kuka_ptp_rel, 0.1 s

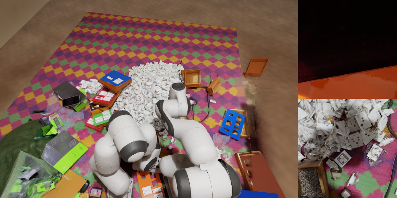R joints -1 -37 0 -158 0 120 45, 331 -198 314, -1 0 -100, -2 -100 0, 77. L joints -47 13 -23 -173 -28 159 10, 40 16 26, -36 28 -89, -18 -96 -23, 77. Camera -188 -7 1265, 56 -4 -82, -9 -100 -1

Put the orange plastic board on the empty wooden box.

L: PTP_REL {A1 -0.67, A2 -0.34, A3 3.49, A4 0.10, A5 4.60, A6 -0.30, A7 -0.66}
L: GRIP(77.6)
